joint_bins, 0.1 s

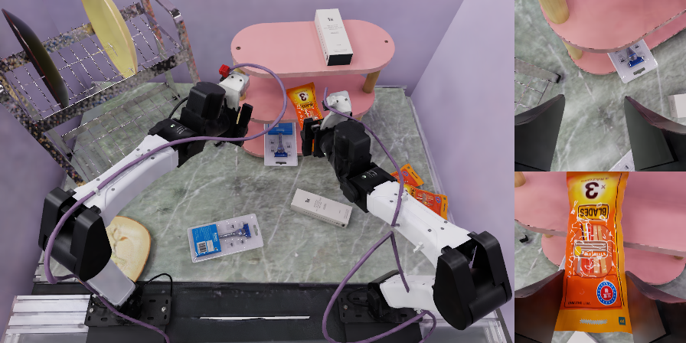R joints 25 73 47 11 11 3, 385 -154 234, 94 24 -26, 25 -97 1, 63. L joints -34 93 80 -19 -4 -2, 399 50 242, 74 -42 -52, -49 -87 0, 65. Camera -176 11 958, 52 -2 -85, -2 -100 1

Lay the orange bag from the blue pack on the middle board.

127 137 137 127 130 129 69 128 128 128 128 128 128 194
